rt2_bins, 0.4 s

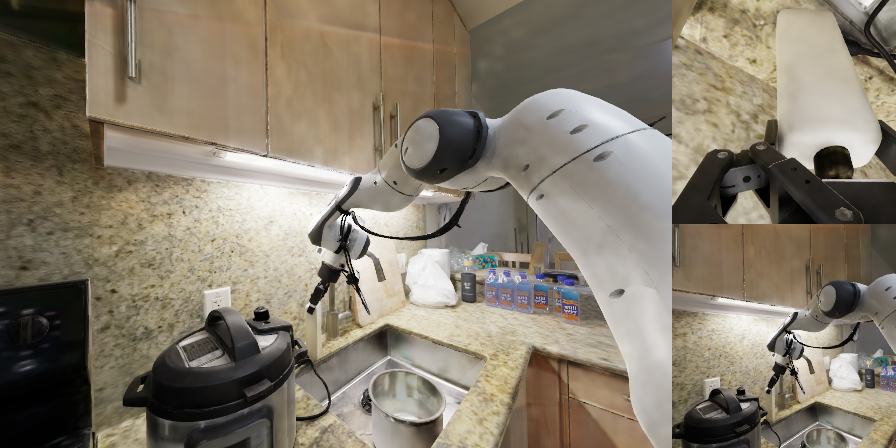R 733 -176 312, 35 26 -90, -58 81 0, 66. Camera 110 327 588, 71 -71 1, -71 -71 -2

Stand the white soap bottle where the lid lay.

0 128 127 128 128 128 128 173
